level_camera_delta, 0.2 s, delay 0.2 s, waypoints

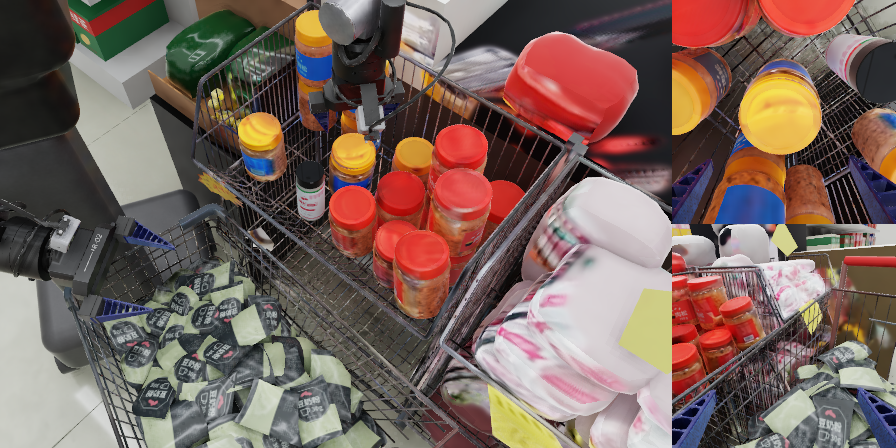R -263 773 392, 98 4 -17, -17 6 -98, 103. L 44 793 721, 0 100 1, -98 1 -18, 102. Camera 1001, 1 84 53, 100 -1 0

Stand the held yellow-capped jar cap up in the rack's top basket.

R500500499500500500501 L499501498500501500501
